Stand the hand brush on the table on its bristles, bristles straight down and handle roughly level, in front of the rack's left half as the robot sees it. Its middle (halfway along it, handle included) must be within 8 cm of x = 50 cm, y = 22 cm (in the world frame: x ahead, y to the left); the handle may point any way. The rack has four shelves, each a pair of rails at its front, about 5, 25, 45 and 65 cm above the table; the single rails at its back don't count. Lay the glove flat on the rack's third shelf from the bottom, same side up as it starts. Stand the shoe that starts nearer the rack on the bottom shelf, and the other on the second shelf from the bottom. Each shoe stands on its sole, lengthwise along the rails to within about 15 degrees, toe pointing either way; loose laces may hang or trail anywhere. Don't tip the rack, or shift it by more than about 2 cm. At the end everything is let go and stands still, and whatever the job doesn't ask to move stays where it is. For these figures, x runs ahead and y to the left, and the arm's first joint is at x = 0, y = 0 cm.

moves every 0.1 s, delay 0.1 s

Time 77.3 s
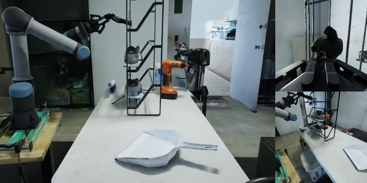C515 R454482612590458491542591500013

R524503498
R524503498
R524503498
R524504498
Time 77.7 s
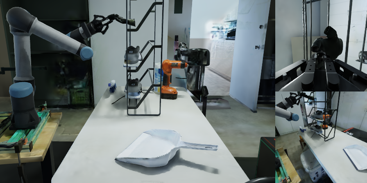C515 R460483612590458491542591500013

R524504498
R523505498501501501490
R522507498501501503490
R521509498500501505490
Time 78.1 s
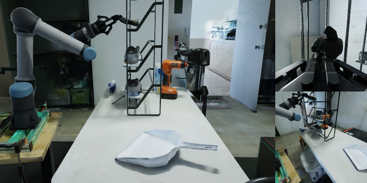C515 R465484612590458491542591500013

R520512498500501507490
R519515497500500510490
R517517497500500512490
R516518497500500514490
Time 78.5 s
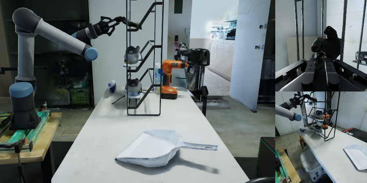C515 R470486613593463491537593500013

R514519497500501515490
R511518497500501520490
R509517497500501523490
R506513497500501519490
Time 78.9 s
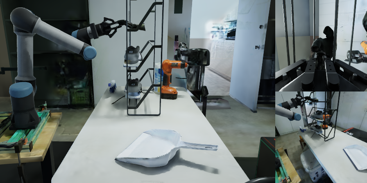C515 R473491613597475491525597500013

R503509497501501514490
R501505498501500508540
R500503498501500504540
R499501499500500502540
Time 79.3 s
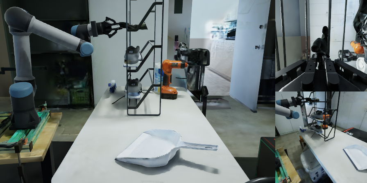C515 R475493612599488491512599500013

R499501499500500501540
R499500498500500501539
R499500498500500500524
R500500499500500500511
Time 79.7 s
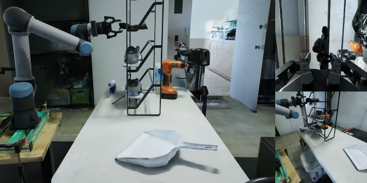C515 R474493612599490491510599500051

R500500499500500500507
hold
hold
hold
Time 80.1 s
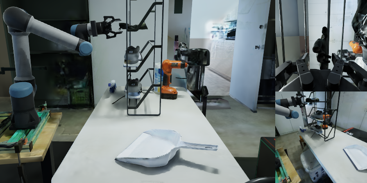C515 R474493612599490491510599500060

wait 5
R495500501
R490500501
R485500502
R481500503
R478500503
R477500503
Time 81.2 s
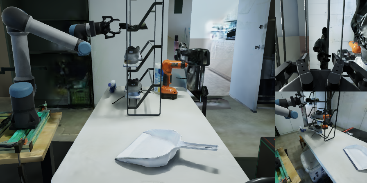C515 R472493612599490491510599500060

R477499504
R476499504
R472493504500500500525
R468489505500500500525
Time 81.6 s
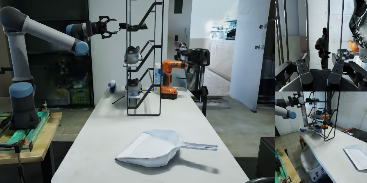C515 R466493612599490491510599500060

R463482505500500500525
R459477505500500500525
R457473506500500500513
R455470506
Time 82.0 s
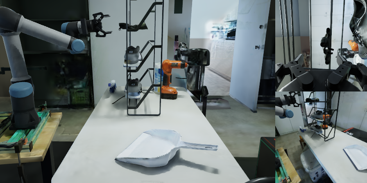C515 R458489613599490490510599500085

R465477505
R475484503
R485490502
R492495502
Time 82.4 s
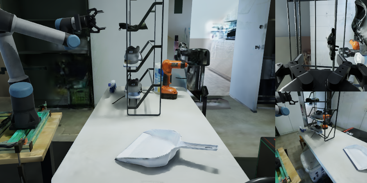C515 R450484614599490490510599500085

R496497501
R498498501
R499499501
hold
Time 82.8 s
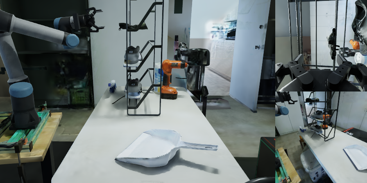C515 R448483614599490490510599500085

hold
hold
hold
hold
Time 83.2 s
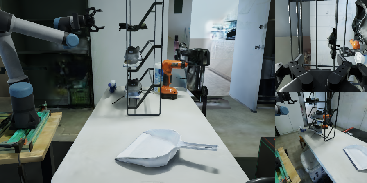C515 R448483614599490490510599500085

hold
hold
hold
hold
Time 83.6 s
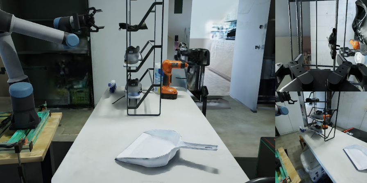C515 R448483614599490490510599500085

hold
hold
hold
hold
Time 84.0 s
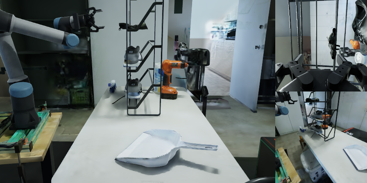C515 R448483614599490490510599500085

done
